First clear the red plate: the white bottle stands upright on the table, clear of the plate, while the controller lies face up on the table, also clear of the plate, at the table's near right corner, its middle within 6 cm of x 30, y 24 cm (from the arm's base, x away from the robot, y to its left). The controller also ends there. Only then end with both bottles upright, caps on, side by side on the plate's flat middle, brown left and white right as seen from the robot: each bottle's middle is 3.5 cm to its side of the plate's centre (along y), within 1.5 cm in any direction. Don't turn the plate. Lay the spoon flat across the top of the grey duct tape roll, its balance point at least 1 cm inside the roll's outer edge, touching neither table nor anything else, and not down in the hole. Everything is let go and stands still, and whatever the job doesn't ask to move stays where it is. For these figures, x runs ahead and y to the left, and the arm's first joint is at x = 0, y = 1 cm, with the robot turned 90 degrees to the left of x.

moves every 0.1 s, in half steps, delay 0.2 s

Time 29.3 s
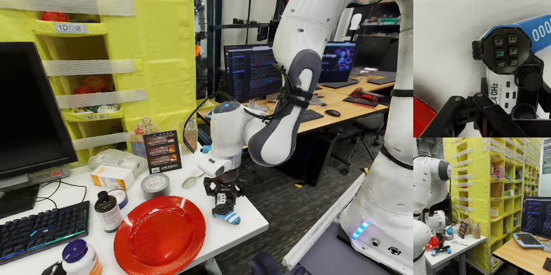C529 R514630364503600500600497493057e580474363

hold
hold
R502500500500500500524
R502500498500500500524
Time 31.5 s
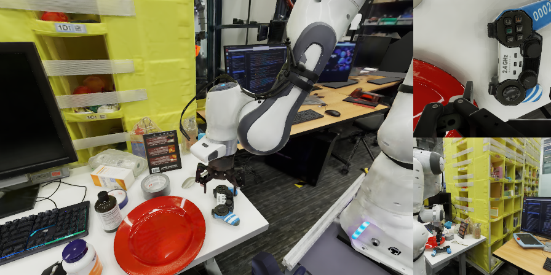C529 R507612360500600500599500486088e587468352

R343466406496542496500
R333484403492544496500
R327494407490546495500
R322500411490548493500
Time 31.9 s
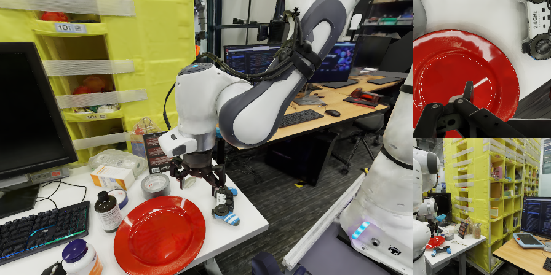C529 R487602346498600504595503468088e582469350

R322500411492548494500
R320500411494546492500
R320498411494546494500
R318498411496546494500
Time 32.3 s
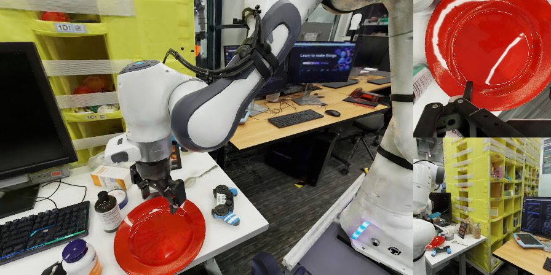C529 R463600332497600501585503447088e567479354

R326498417496544494500
R334500423498542492500
R365506443498534492500
R392510460498526494500
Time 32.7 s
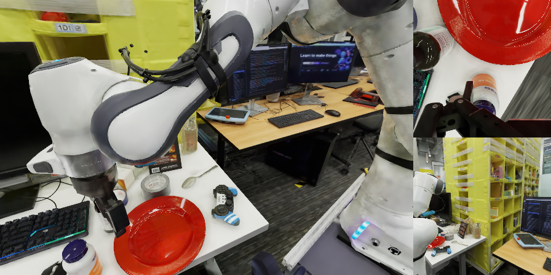C529 R439597317497600500571502430088e551493349

R431514484498516494500
R458512502498510494500
R477510513500506494500
R489506515500504494500
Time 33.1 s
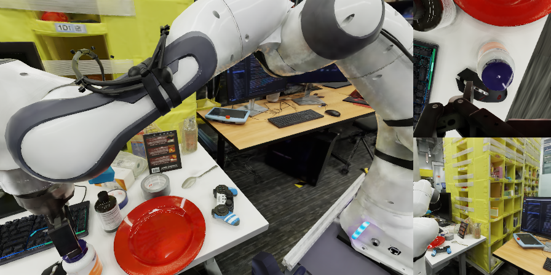C529 R427598310498600500564501423088e542505343

R495504514500502494500
R499504510500502494500
R500504506
R500504504
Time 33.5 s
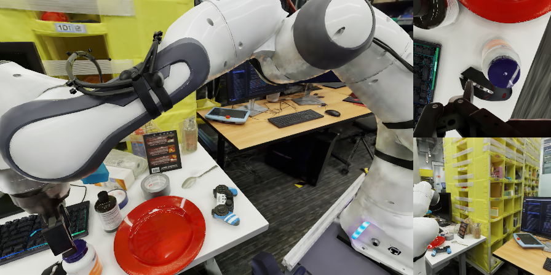C529 R426598312499600500563500422088e540508343

hold
hold
hold
hold
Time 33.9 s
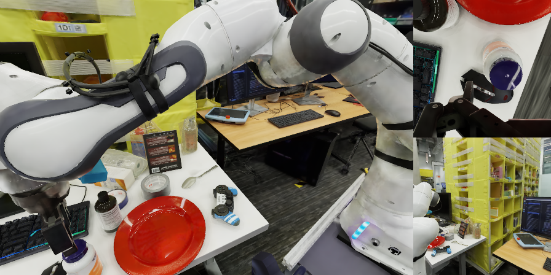C529 R426599312500600500562499421088e539509343

hold
R502518498
R500538498
R500572498
R496598496
R492600496
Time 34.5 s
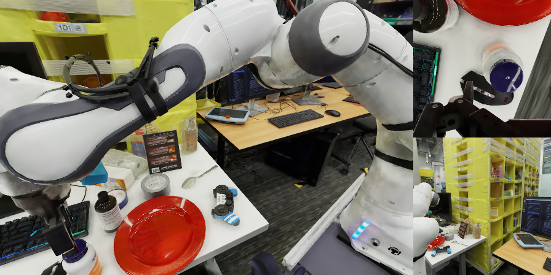C529 R426602312502600500562499422088e539511342

R492592496
R492570496
R490552497
R490530497
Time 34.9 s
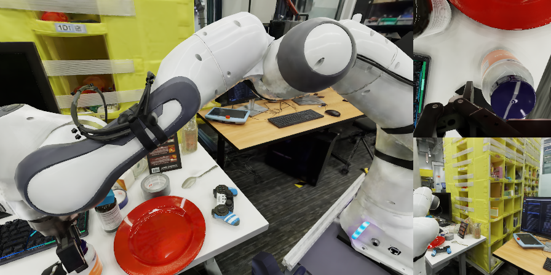C529 R427616312503600500562498422088e537517342

R490514497
R488504497
R488500499
R490500499
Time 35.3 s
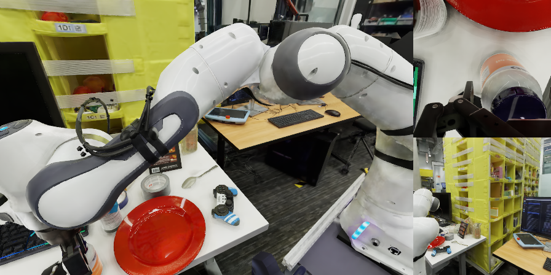C529 R427620312503600500563498422088e536519342

R490502499
R494502500
R496504498
R500504498
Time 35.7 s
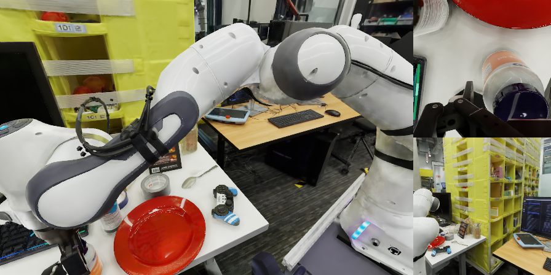C529 R425620312501600500563499422088e536519342

hold
hold
hold
hold
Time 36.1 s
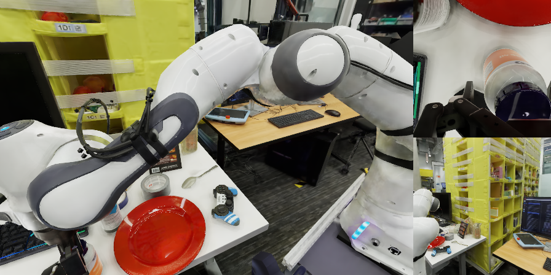C529 R425620312500600500563499422088e536519342

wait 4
R502496502
R502496502502500500460
R502496502502500500460
R502496502500500500460
R502496500500500500460
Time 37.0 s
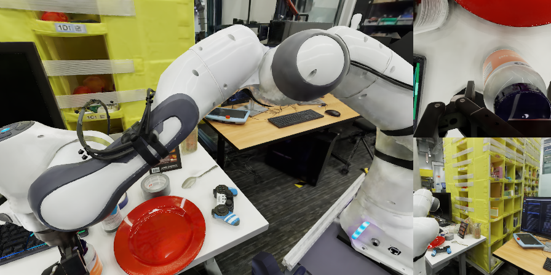C529 R425620312500600500562500422076e536519342

R502496500500500500460
R502496500500500500460
R502496500500500500460
R502496500500500500460
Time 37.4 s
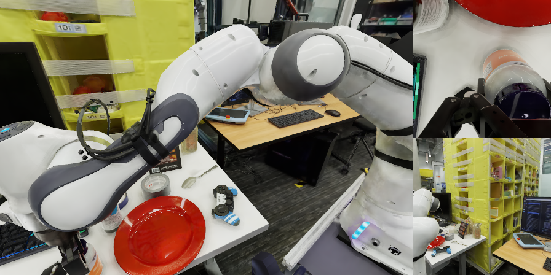C529 R425620312500600500562500422063e536519342

hold
hold
hold
hold
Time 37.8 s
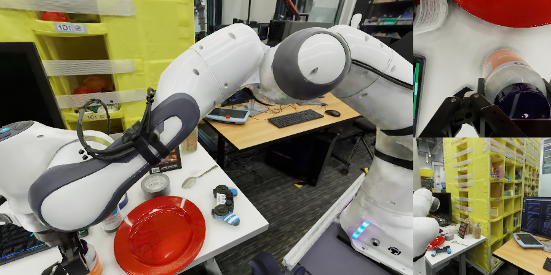C529 R426620311500600500562500422063e536519342

R500482502
R500464502
R519432515500498500490
R541406526498494498490
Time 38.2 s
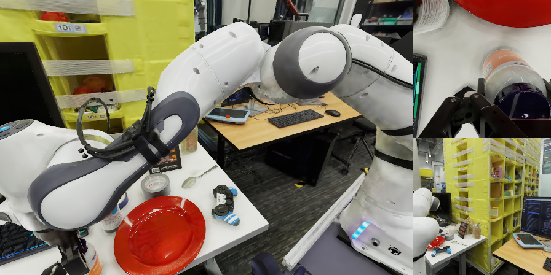C529 R425619312500600500562501422063e537516342

R585420552498484498490
R622442572494474498490
R652478586494468498490
R667504593494464498490
